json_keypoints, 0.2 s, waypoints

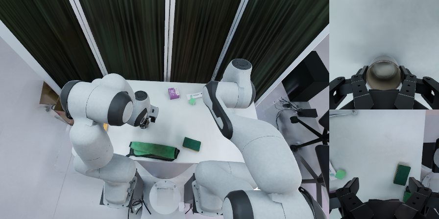R 329 -247 312, -2 -1 -100, -100 -1 2, 85. L 350 150 31, 0 0 -100, -99 13 0, 53. Camera -149 6 1141, 48 2 -88, 7 -100 2
{"right": {"points": [331.0, -245.4, 431.5, 381.6, -246.7, 310.7, 276.6, -247.4, 312.4]}, "left": {"points": [349.5, 149.8, 151.1, 313.9, 154.6, 31.0, 386.1, 145.3, 31.3]}}

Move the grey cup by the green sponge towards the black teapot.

{"left": {"points": [357.0, 159.8, 183.7, 341.2, 161.9, 63.7, 373.8, 157.8, 63.8]}}
